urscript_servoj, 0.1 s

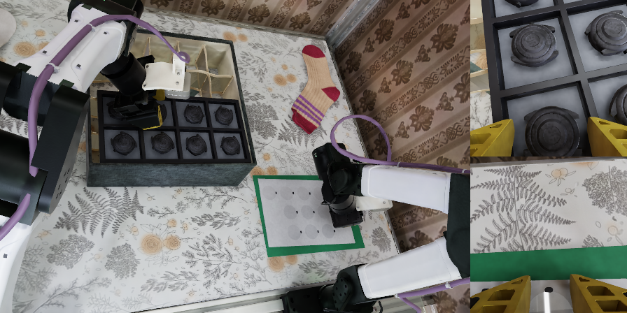R joints -1 92 31 -31 44 92, 191 -428 17, -4 -70 -71, -100 5 1, 26. L joints -22 128 107 -59 39 75, 395 30 107, -12 -64 -76, -98 19 -1, 48. Camera 2 197 723, 39 -41 -82, -18 -91 38
servoj([-0.0237, 1.6031, 0.5368, -0.5348, 0.7723, 1.6045]) # right
rq_move(183) # right
servoj([-0.3860, 2.2332, 1.8691, -1.0216, 0.6892, 1.3123]) # left
rq_move(122) # left

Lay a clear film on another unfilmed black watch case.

servoj([-0.0260, 1.6082, 0.5329, -0.5317, 0.7675, 1.6040]) # right
rq_move(195) # right
servoj([-0.3860, 2.2332, 1.8674, -1.0196, 0.6892, 1.3122]) # left
rq_move(125) # left
